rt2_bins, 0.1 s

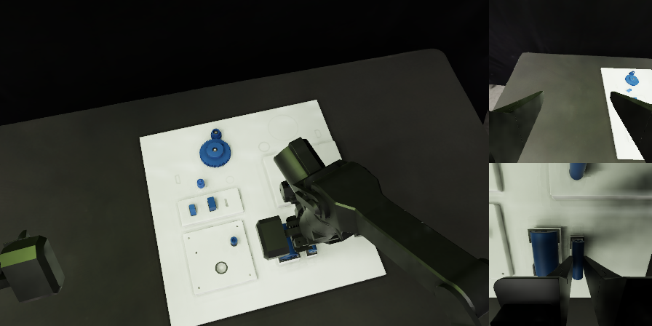R 322 -168 43, 7 0 -100, -1 -100 0, 11. L 347 252 281, 77 0 -64, 1 -100 1, 85. Camera 150 0 760, 43 -12 -90, -26 -97 1

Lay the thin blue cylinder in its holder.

0 128 128 128 128 128 128 255 128 128 128 128 128 128 2
